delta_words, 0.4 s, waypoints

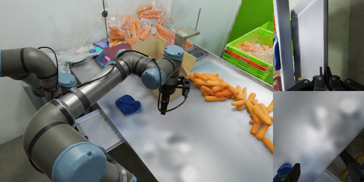R 135 683 610, 0 100 -1, -23 -1 -97, 88. L -327 1053 671, 71 52 48, -42 86 -30, 7. Camera 991, 0 69 73, 100 0 0

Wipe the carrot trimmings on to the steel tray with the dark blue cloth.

R right 56 up 60 near 76 tipaway 0 close 1 L right 0 close 7
